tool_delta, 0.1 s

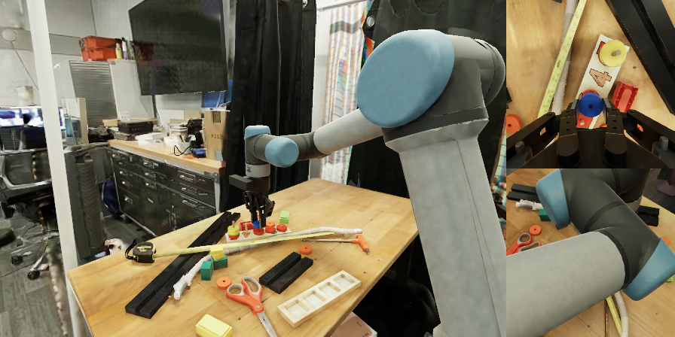R 9 379 784, 0 100 1, -62 -1 79, 33. Camera 437, 0 25 97, 100 2 0

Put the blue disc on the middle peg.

R500500508500500500467
